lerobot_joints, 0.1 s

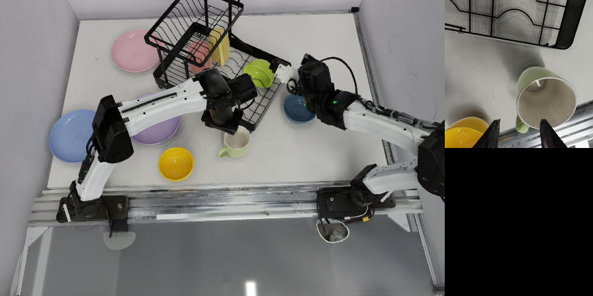R joints 39 74 43 2 38 -54, 353 -245 225, 93 -4 -37, -34 30 -89, 49. L joints -65 126 118 -75 -4 -42, 202 -8 144, 12 -9 -99, -40 -91 3, 43. Camera -240 3 1009, 40 0 -92, -4 -100 -2
{"right_j1.pos": 39.2, "right_j2.pos": 73.6, "right_j3.pos": 43.4, "right_j4.pos": 2.2, "right_j5.pos": 38.3, "right_j6.pos": -54.3, "right_grip.pos": 52, "left_j1.pos": -65.3, "left_j2.pos": 125.6, "left_j3.pos": 118.2, "left_j4.pos": -75.2, "left_j5.pos": -3.6, "left_j6.pos": -42.0, "left_grip.pos": 45}

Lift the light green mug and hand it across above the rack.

{"right_j1.pos": 39.2, "right_j2.pos": 73.6, "right_j3.pos": 43.4, "right_j4.pos": 2.2, "right_j5.pos": 38.3, "right_j6.pos": -54.3, "right_grip.pos": 52, "left_j1.pos": -65.4, "left_j2.pos": 126.4, "left_j3.pos": 117.9, "left_j4.pos": -75.9, "left_j5.pos": -3.0, "left_j6.pos": -42.7, "left_grip.pos": 43}
